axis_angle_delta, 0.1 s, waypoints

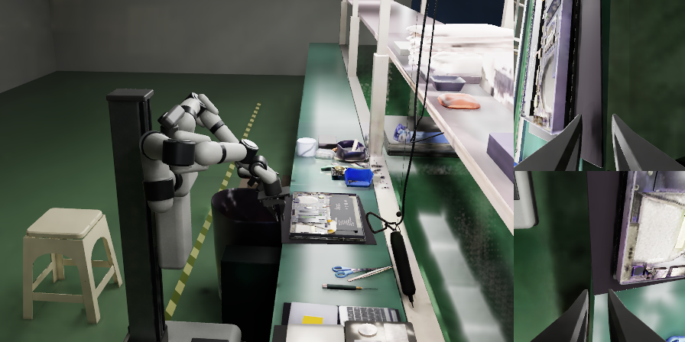R 406 -110 68, 22 0 -97, 97 4 22, 16. L 392 216 6, 68 -60 -43, -56 -4 -83, 24. Base. Camera 480 -1760 832, -8 94 -34, 100 9 0

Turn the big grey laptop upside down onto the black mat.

right position: 0.0 0.0 0.0; rotation: -0.05 -0.44 0.90 0.6; gripper: 1.6
left position: 0.3 -0.4 -0.2; rotation: 0.14 0.20 -0.97 1.0; gripper: 2.4
base: 0.0 0.0 0.0
